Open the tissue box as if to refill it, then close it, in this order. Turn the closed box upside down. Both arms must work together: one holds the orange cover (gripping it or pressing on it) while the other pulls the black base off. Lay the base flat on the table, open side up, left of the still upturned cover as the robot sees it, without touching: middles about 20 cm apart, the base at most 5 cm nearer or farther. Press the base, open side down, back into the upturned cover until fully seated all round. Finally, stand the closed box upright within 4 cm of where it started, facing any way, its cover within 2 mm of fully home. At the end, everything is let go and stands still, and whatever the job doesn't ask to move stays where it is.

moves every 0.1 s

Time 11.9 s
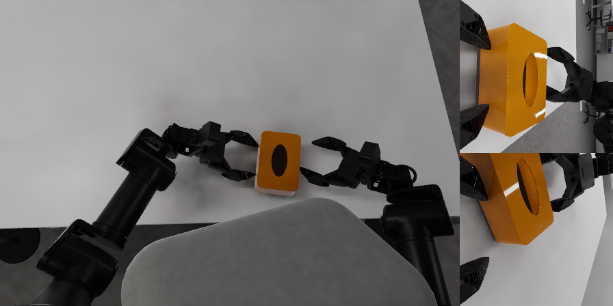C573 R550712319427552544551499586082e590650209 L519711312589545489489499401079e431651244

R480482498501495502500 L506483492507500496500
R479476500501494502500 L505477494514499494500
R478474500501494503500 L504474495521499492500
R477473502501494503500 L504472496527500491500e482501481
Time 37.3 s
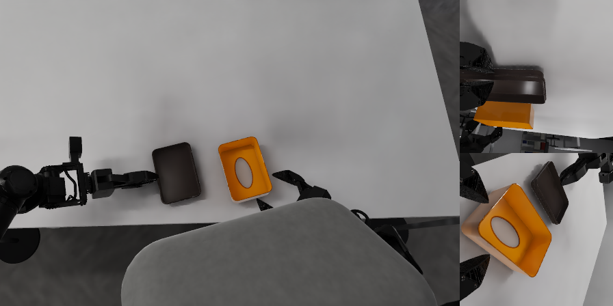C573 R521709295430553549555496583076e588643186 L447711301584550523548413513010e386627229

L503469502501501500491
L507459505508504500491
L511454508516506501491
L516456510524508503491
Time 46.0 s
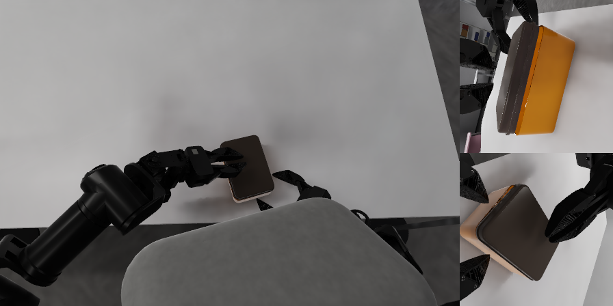C573 R521709295430553549555496583076e588643186 L508693308579555526460514591017e402642230

L507519496504504503500
L500522497
L502514499
L501509499
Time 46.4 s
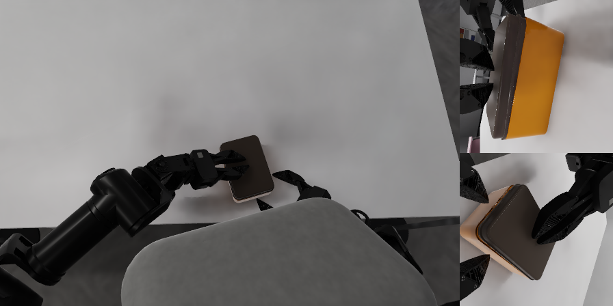C573 R521709295430553549555496583076e588643186 L509699308578556526462511592017e403643230

L500509498
L500508497
L499508496
L498504496
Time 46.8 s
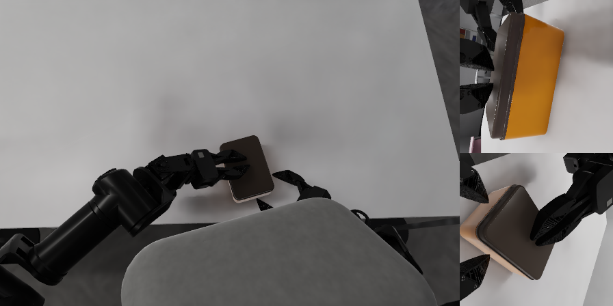C573 R521709295430553549555496583076e588643186 L510699309579555527462510592017e403643230

L498501496
L498496496
L497491498
L498492500
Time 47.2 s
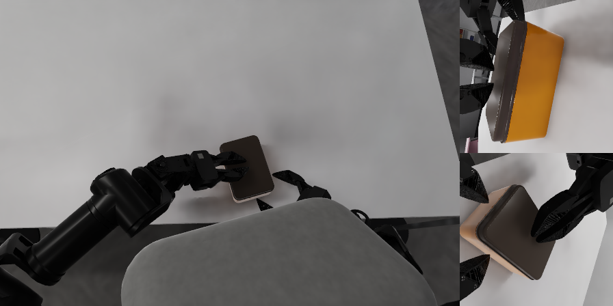C573 R521709295430553549555496583076e588643186 L509698307578557525462512592017e402643230

L499495502
hold
hold
hold
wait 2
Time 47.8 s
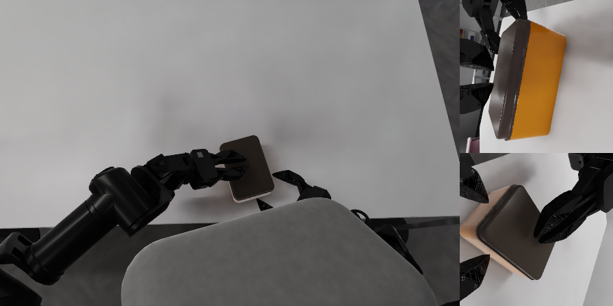C573 R521709295430553549555496583076e589643186 L509697308578557526462511592017e402642231

hold
hold
R503500497500497502505 L496498498500500500540
R506500495499494504505 L492496497500500500540
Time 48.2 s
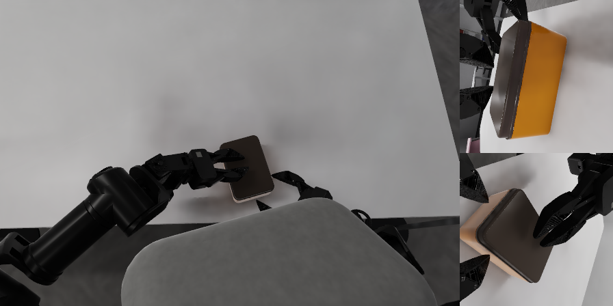C573 R520708294427551546552498585078e590643186 L508696308578557525462511592035e401642230

R522502498499495503500 L486496495501501500540
R533501502500497502500 L482496494502502499532
R538504511500496500500 L477500492504503498521
R536504520500494499500 L474505491506504498511
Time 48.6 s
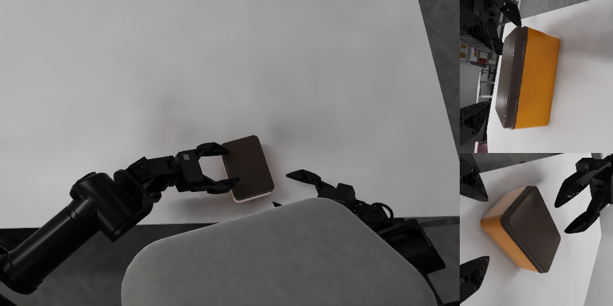C573 R532709295422549539545500589080e595642193 L501694305581553525466507594074e395638226

R516503534501490499500 L473513490507505499500
R496504542501486499500 L475516490507505498500
R483502545501484500500 L486525493504504499500
R484503546501484500500 L496533497
